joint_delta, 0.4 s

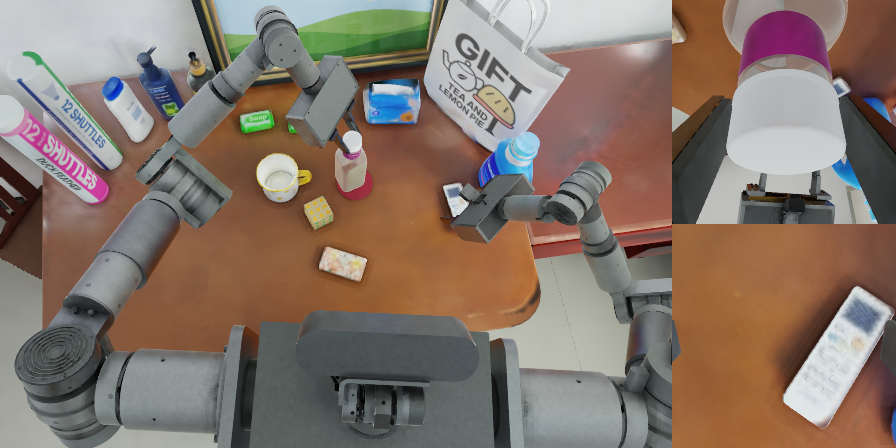R joints 137 -62 -117 -112 60 105 1, 408 -206 141, 32 38 -87, 76 -65 0, 78. L joints -148 -98 135 -74 -66 102 -129, 504 38 248, -21 -45 -87, 91 -42 0, 39. Camera 4 39 1196, 32 2 -95, 5 -100 0

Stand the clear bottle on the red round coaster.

R500500500500500500500499 L519496509511530465486461
